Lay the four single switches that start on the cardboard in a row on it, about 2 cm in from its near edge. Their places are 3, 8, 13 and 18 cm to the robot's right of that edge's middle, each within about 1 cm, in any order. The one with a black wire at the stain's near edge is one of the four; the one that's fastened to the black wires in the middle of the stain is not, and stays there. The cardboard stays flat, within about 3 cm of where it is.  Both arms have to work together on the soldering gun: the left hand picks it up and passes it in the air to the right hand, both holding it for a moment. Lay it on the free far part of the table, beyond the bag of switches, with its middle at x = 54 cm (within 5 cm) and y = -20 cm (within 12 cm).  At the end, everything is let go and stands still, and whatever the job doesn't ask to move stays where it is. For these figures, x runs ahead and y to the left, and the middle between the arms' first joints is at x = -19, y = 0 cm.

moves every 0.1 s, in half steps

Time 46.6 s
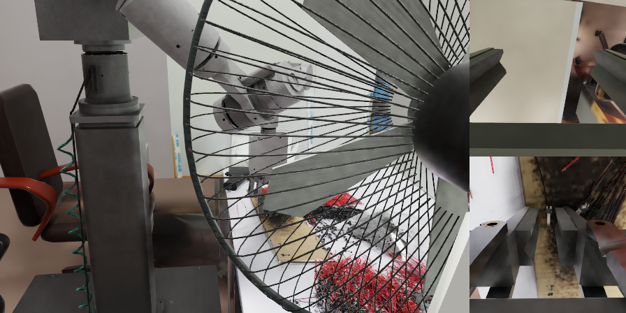C517 R519619498500600501600500508010e500536425 L517556626493600502402493483073e482515663

R500500500500500500491
hold
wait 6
R500496500
R500492500
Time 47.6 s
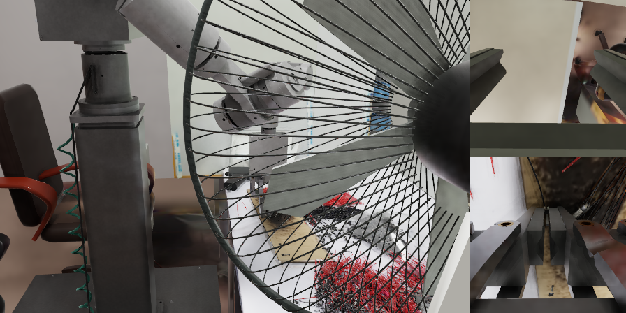C517 R519619498500600501600500508004e501536425 L517556626493600502402493483073e482515663

R500482500
R500476500
R500484500
hold
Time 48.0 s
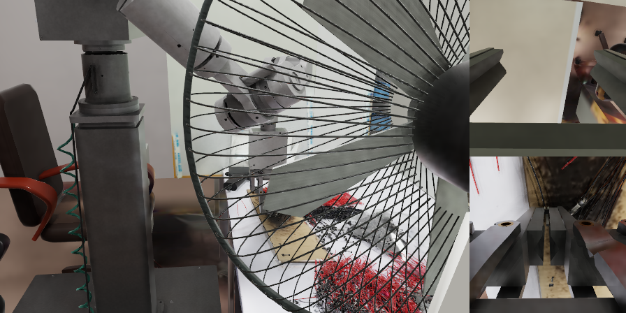C517 R519616498500600500600500508004e501536425 L517556626493600502402493483073e482515663

hold
hold
R501504489500504500500e488510492
R503512461500512500500e463532471
R507520428500518500500e441546456
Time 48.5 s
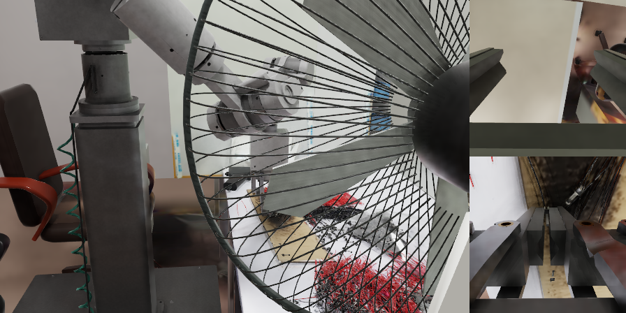C517 R520616493500600501600500502004e497539422 L517556626493600502402493483073e482515663

R510520428498516501500e449540459
R503512463498508501500e476516481
R499502493
hold
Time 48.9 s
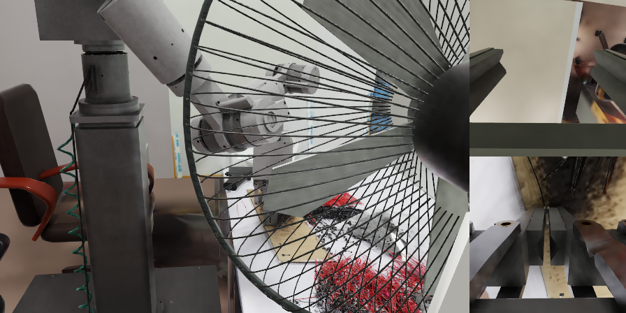C517 R521618486500600500600500497004e492543418 L517556626493600502402493483073e482515663

hold
hold
R500500500500500500525
R500500500500500500525
R500500500500500500519
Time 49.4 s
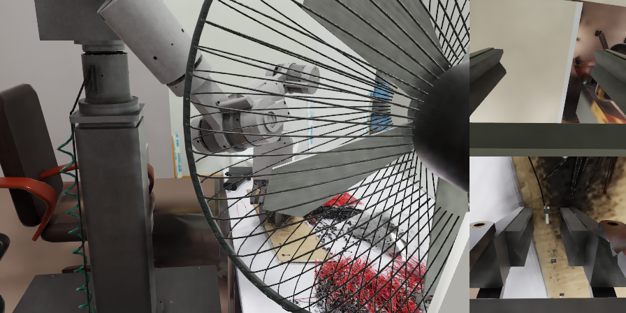C517 R521618486500600500600500497026e492543418 L517556626493600502402493483073e482515663

hold
hold
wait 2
R500460500
R500420500
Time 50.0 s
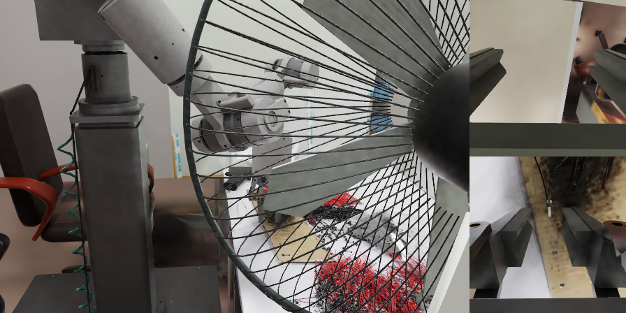C517 R520613485500600500600500497028e493543419 L517556626493600502402493483073e482515663

R502402506500500500528
R501398510500500500528
R499396517502500499538
R498396525502500499523e544458539
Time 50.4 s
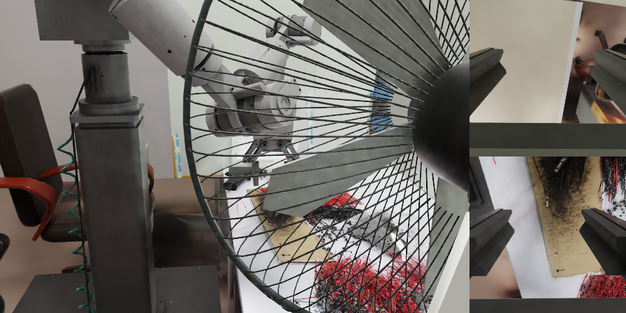C517 R520591487500600500600500496065e498538424 L517556626493600502402493483073e482515663

R500440518500500500514e534470524
R502484506
hold
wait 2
R498506507502500499500e494504500
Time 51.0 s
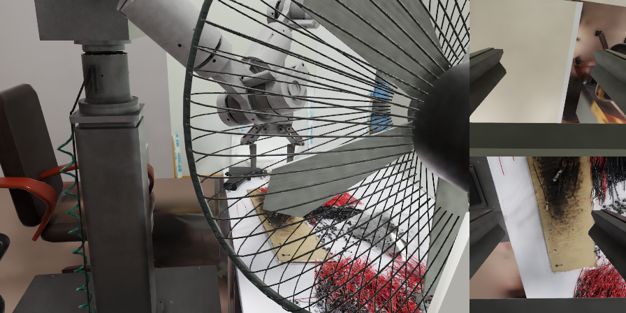C517 R521586490500600500600500496073e501535427 L517556626493600502402493483073e482515663

R489518528510502497500e482514494
R479532552519504494500e466526487
R469542574526504494500e449534486
R456542590532504494500e438538482
